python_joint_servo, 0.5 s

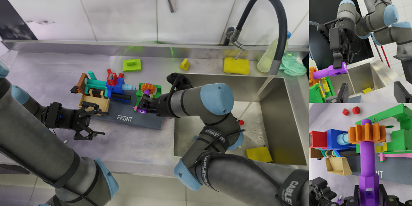R joints -36 -101 -135 12 103 69, 383 101 402, 24 67 -70, -8 -70 -71, 29. L joints -40 -115 -125 -122 53 197, 323 236 384, -8 -100 5, -96 6 -27, 67. Camera 73 10 1020, 47 8 -88, 9 -100 -4
right.servo_j([-0.625, -1.771, -2.362, 0.203, 1.801, 1.211])
right.gripper.move(0.029)
left.servo_j([-0.701, -2.003, -2.186, -2.135, 0.930, 3.434])
left.gripper.move(0.067)

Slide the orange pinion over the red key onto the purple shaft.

right.servo_j([-0.625, -1.861, -2.384, 0.314, 1.802, 1.210])
right.gripper.move(0.000)
left.gripper.move(0.066)
